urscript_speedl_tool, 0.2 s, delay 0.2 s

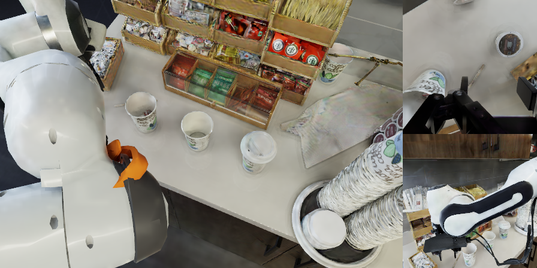R -300 691 524, 2 100 2, -62 -1 78, 63. Camera 848, 0 88 47, 100 0 0

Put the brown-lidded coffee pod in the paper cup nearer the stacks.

speedl(in_tool([0.019, 0.030, 0.004, -0.02, 0.04, 0.01]), a=5)
rq_move(70)
